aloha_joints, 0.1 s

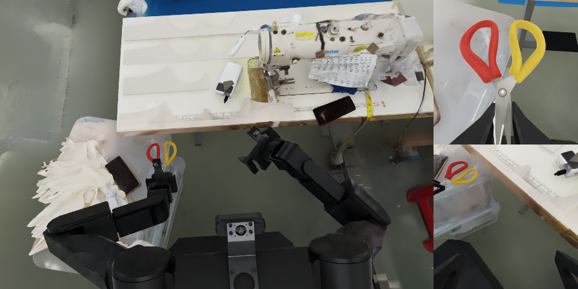R joints -25 32 38 -119 -44 -1 69, 391 -77 112, 46 54 -71, 76 -65 0, 99. L joints 31 -47 -80 116 80 71 -3, 370 234 -46, 70 5 -71, 7 -100 0, 17. Camera 8 39 1108, 37 -1 -93, -6 -100 -2
[0.545, -0.818, -1.402, 2.026, 1.396, 1.242, -0.052, 0.17, -0.440, 0.562, 0.667, -2.072, -0.763, -0.025, 1.196, 0.99]

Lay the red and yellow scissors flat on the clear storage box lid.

[0.497, -0.772, -1.295, 1.946, 1.434, 1.289, -0.020, 0.00, -0.440, 0.562, 0.669, -2.072, -0.763, -0.026, 1.196, 1.00]
